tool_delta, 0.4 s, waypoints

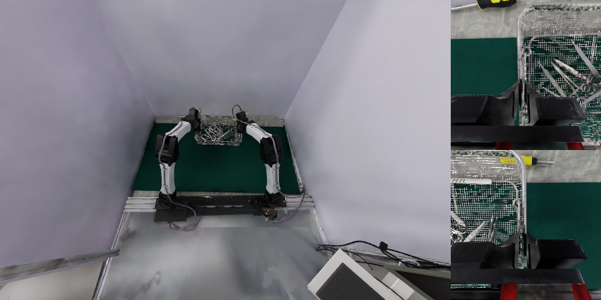R 145 874 690, 4 76 65, 100 -2 -3, 13. L -193 873 705, 2 76 65, 100 0 -4, 14. Camera 965, 2 86 51, 100 -3 0

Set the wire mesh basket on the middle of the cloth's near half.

R490499494500499501487 L490500495500500500486
